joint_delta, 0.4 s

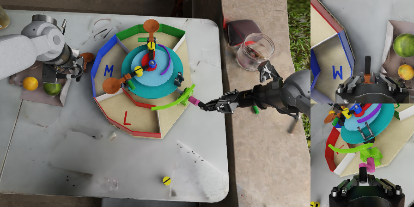R joints -117 -25 61 97 92 -26 -47, 434 -176 93, 5 75 -66, 71 -49 -50, 19. L joints 110 58 -54 -92 21 -34 23, 567 261 71, 26 0 -96, 3 100 0, 22. Camera 122 -27 896, 37 1 -93, 4 -100 0

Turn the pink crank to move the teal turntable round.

R491505491527503515528481 L500500500500500500500499
